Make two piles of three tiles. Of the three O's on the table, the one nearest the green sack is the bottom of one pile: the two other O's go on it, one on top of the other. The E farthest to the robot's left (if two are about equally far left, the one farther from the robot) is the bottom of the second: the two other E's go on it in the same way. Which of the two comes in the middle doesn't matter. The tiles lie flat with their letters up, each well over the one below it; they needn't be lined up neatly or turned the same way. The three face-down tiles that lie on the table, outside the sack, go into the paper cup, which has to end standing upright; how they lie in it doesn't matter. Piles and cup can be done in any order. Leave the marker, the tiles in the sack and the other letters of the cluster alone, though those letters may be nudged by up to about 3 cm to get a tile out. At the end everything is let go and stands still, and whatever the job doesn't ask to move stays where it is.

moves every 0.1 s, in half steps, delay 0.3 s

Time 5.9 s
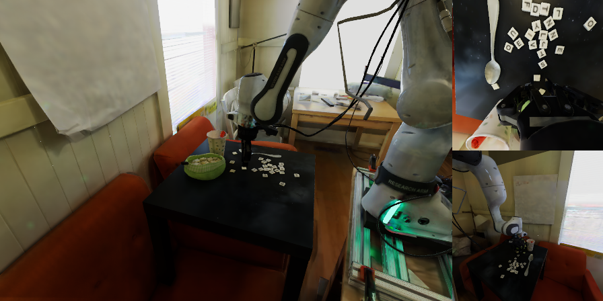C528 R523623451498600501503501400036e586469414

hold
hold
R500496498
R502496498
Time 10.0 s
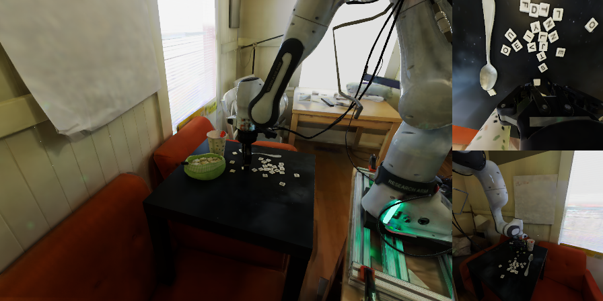C528 R524627450502600499502499400036e584471415

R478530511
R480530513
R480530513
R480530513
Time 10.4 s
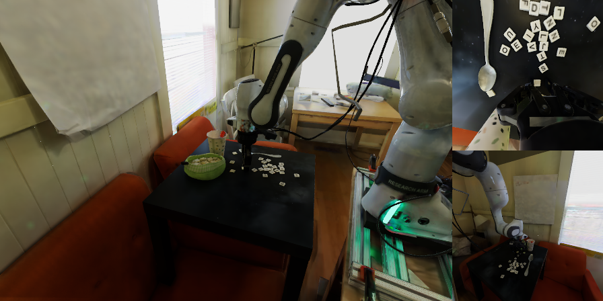C528 R524628450502600499502499400036e583472416

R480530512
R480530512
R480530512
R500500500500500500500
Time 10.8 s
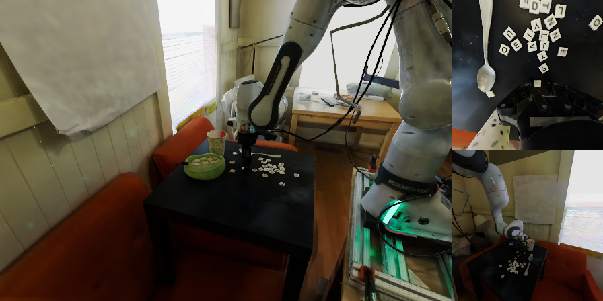C528 R524629450501600499502499400036e583472416

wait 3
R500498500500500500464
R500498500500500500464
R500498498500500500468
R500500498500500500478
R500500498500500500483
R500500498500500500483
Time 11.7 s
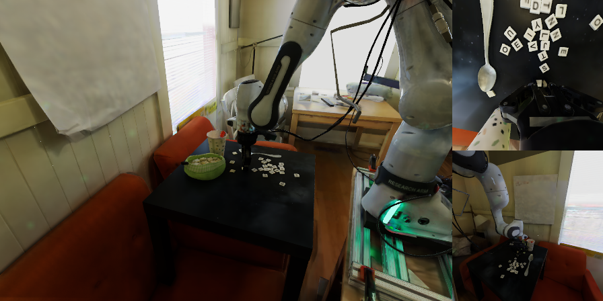C528 R524628451501600499503499400017e583472416

R500490500500502500483
R500478500
R493452509500500500490
R485426518
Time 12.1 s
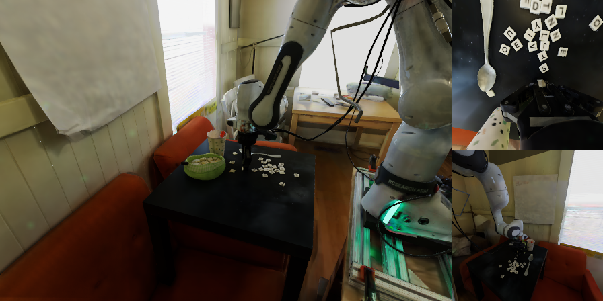C528 R524628450501600499503499400017e584471416

R469402534500496500490
R455388549500494502490
R442384559500492502490
R437386562497490504490
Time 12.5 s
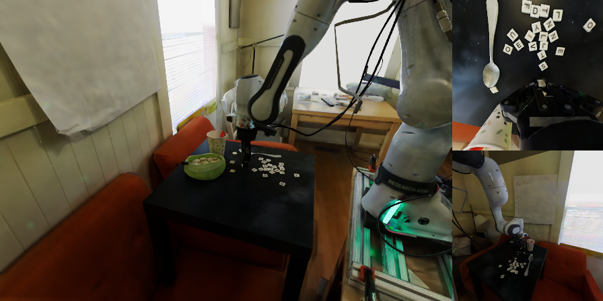C528 R523621452502600500502500400017e587468414

R429396561496490503490
R421406562495490505490
R412432559493490505490
R404458554493490505490
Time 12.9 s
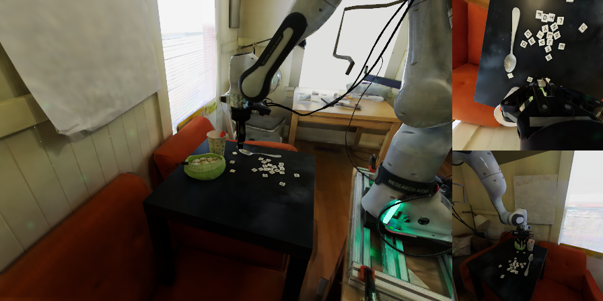C528 R516603461503600502505502400017e591464410

R405482546491490505490
R423504530491492505490
R426520527491492505490
R430526523491492505490
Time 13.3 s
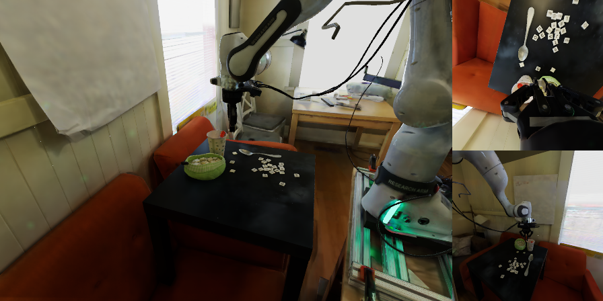C528 R507591470502600504508503400017e590464410

R432526523494492503490
R437524522494492503490
R443522521496492503490
R453522518496492501490
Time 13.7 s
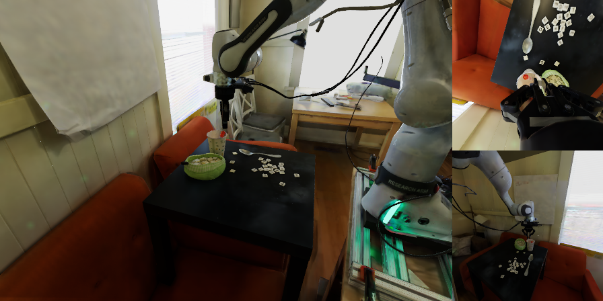C528 R500591473501600502509502400017e587468414

R459524517496492501490
R464528515496492501490
R466532516498492502490
R468534514498490502490
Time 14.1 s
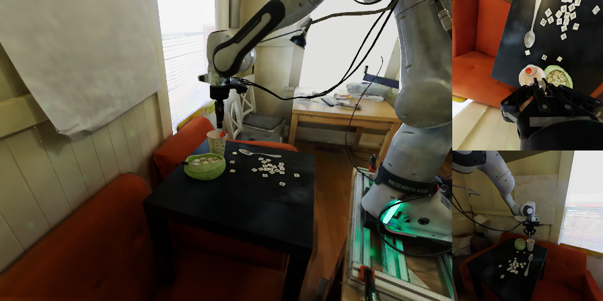C528 R496592475501600501509501400017e585471416

R470532512498490502490
R472528510498492502490
R476524511498492502490
R479520509500494502490
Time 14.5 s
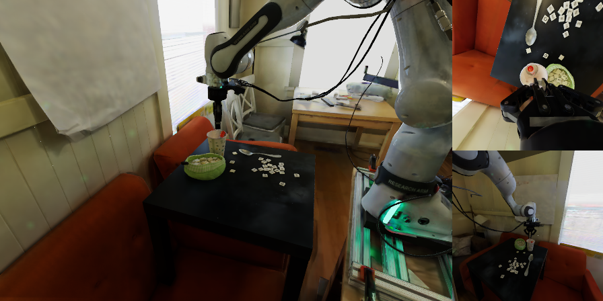C528 R494593476501600501511501401017e584473418

R479518509500494500490
R481518510500494500490
R483518508498494500490
R487514506
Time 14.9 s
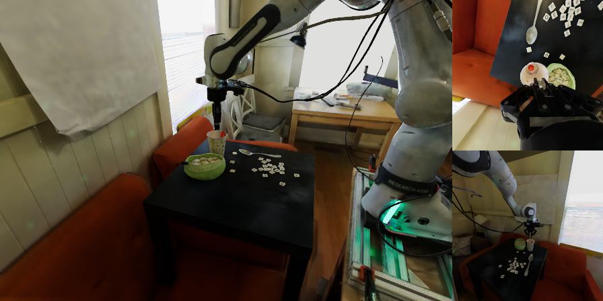C528 R493594476500600500511500401017e583474418

R494508503
hold
hold
R503494496
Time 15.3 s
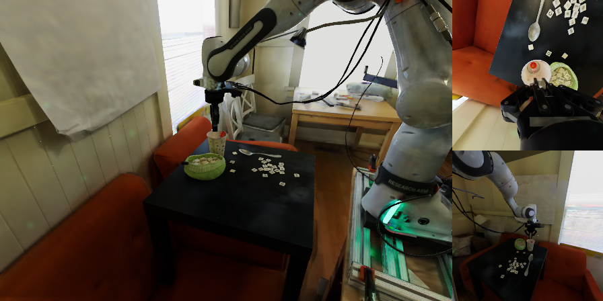C528 R491597477501600500514500401017e581476419

R503496494
R503496494
R503498494
R503496494
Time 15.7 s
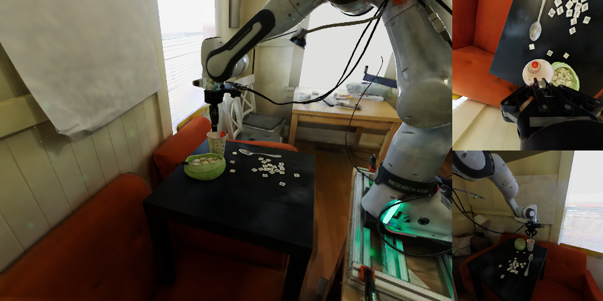C528 R491597478501600500514500401017e580477420

R503496494
R503496496
R504496497
R504496497
R504498499
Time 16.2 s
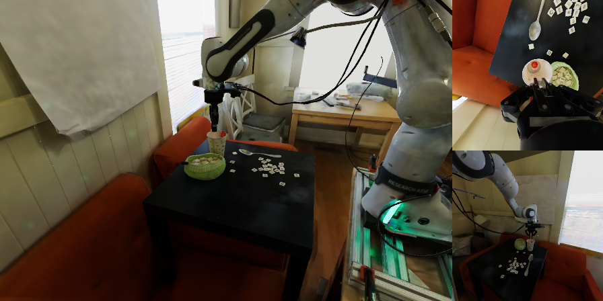C528 R491597477500600499514499401017e580476420

R504498499
R504500497
R504502497
R502502498
hold
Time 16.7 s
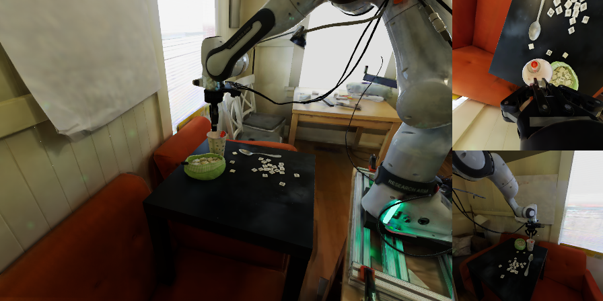C528 R491596477500600500514499401017e580476420

hold
hold
hold
R501516508
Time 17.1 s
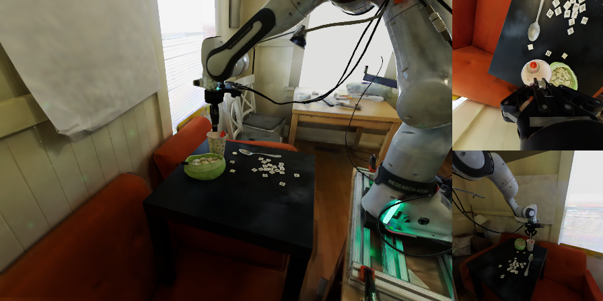C528 R491596477501600499514499401017e581476420

R504534515
R502550514
R496564514
R489560511
R487554510
R485538510503498504514
R484524512505498505508
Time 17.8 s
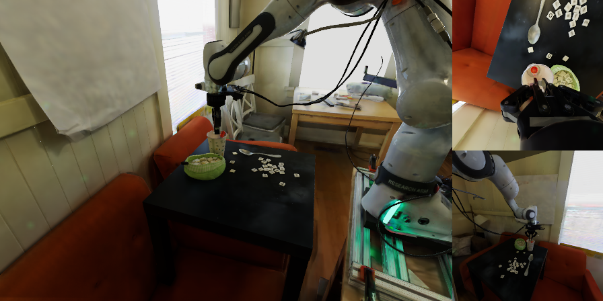C528 R494602477502600498513498401017e580477421

R484516512506498503508
R486512512
R489490509
R491468507
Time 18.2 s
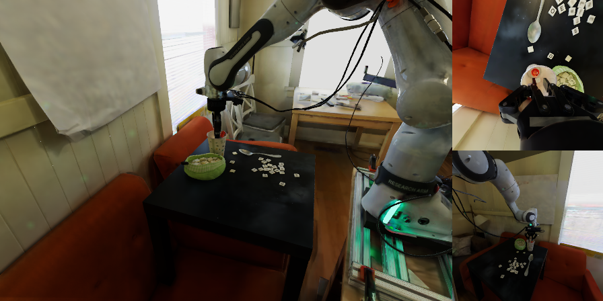C528 R493605477501600498513498401025e579479422

R506444487504504503500
R519424464504512501500
R537436434502520500512
R550456412500526500512
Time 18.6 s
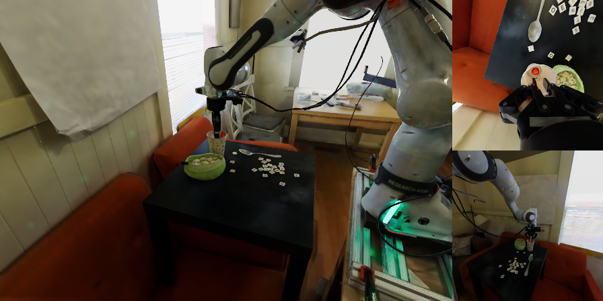C528 R493602478500600499513499401025e580477420

R558476399500530498508
R547490417500526500500
R543508421500528502500
R540522425502530502500
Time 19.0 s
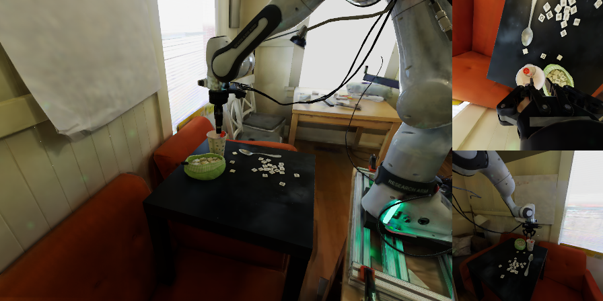C528 R498595469501600500505500400037e584470414

R540532425502532502500
R535550432502534502500
R528564443502534502500
R522572455502534502500
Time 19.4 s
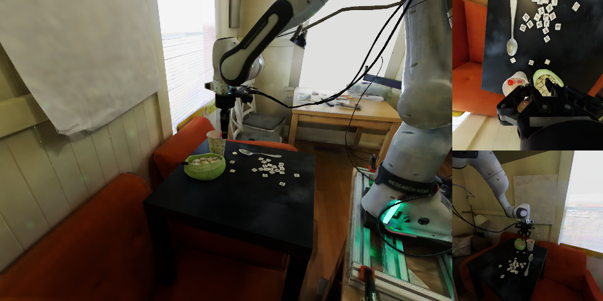C528 R504598459501600499492499400036e587466409

R517580462502536502500
R510586469502534502500
R505584474504532503500
R498562484504522503500
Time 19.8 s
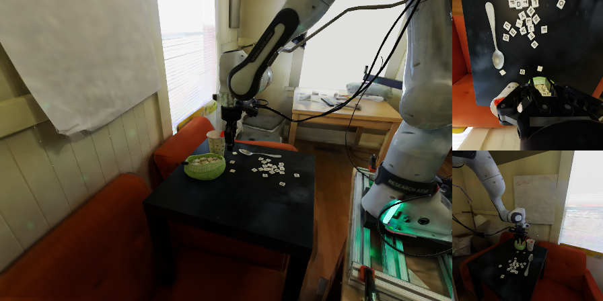C528 R509608450501600499477499403036e586465408

R495554489504518501500
R493546495504516501500
R490544497504514501500
R490542497504512501500
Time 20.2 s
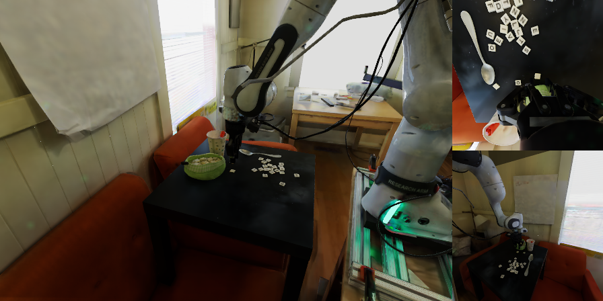C528 R512618446501600499465499406036e582468409

R490536497502508502500
R488532498502506502500
R488528500
R488528502
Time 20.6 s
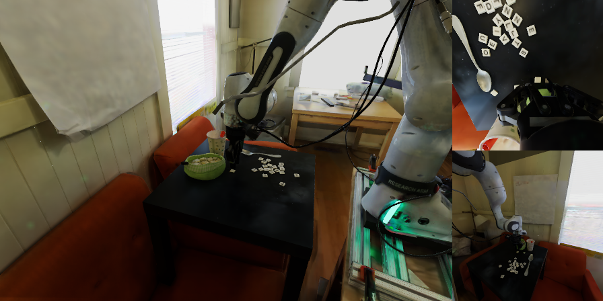C528 R512622446501600499459499409036e580470410

R488528502
R486528502
R486524502
R484522502
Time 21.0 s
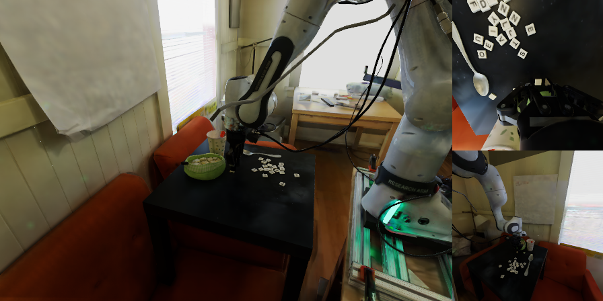C528 R513625445500600498458499409036e579472411

R483516504
R483514504
R483512504
R481512504
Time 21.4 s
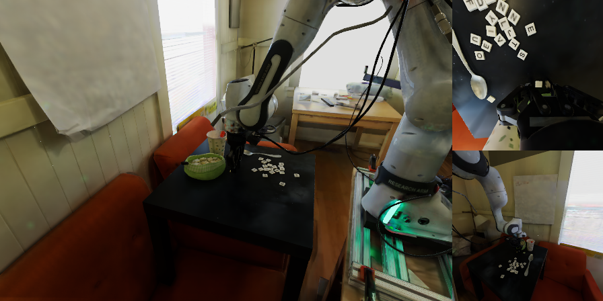C528 R513627445500600498458499409036e578473412

R483510504
R488508502
R492506503
R497502504
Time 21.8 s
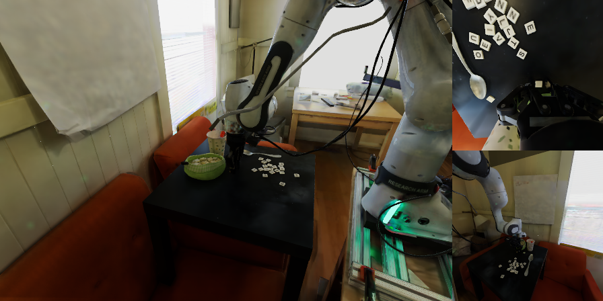C528 R512628445500600499458499409036e577474412

hold
hold
hold
hold
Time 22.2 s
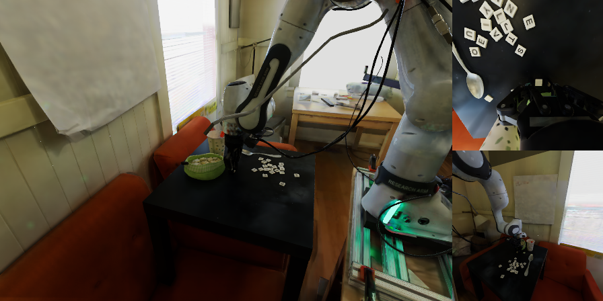C528 R511629446500600500458500409036e576475413

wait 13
R502496498500500498464
R502496498500500498464
R502496498500500498468
R503498496500500498478
R503498496500500498483
